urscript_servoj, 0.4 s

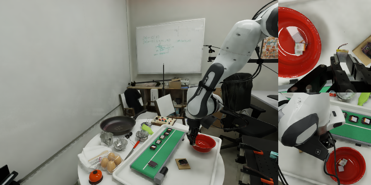R joints 29 26 -27 -140 35 160 -16, 469 -29 106, 0 0 -100, 21 98 0, 21. Camera 331 745 604, 53 -81 -24, -84 -54 -4
servoj([0.5084, 0.4471, -0.4725, -2.4382, 0.6047, 2.7929, -0.2737])
rq_move(194)

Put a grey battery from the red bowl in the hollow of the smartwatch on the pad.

servoj([0.3847, 0.5191, -0.2495, -2.3839, 0.5865, 2.8919, -0.7038])
rq_move(254)
